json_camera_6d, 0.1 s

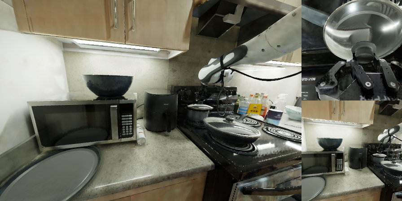R 408 12 798, -5 81 59, -99 2 -10, 41. Camera 335, 3 -98 -21
{"arm": {"position": [0.408, 0.012, 0.798], "rotation": [0.092, 0.589, -0.803, -0.995, 0.018, -0.101], "gripper": 0.041}}

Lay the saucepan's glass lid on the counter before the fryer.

{"arm": {"position": [0.400, 0.005, 0.742], "rotation": [0.102, 0.617, -0.781, -0.993, 0.016, -0.117], "gripper": 0.000}}
